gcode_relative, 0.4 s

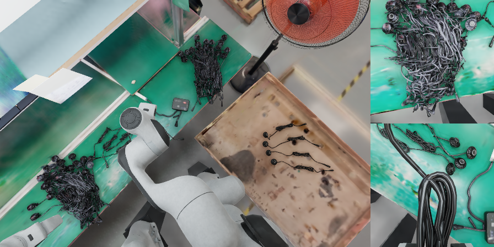R 406 -174 438, 1 -2 -100, 67 -74 3, 22. L 307 397 453, 4 -3 -100, 0 -100 3, 78. Camera 226 -239 1246, 13 -10 -99, -59 -81 0

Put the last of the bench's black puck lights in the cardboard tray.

T1 G91 G1 X21.4 Y-50.9 Z11.0 A0.0 B0.1 C4.0 S12.4
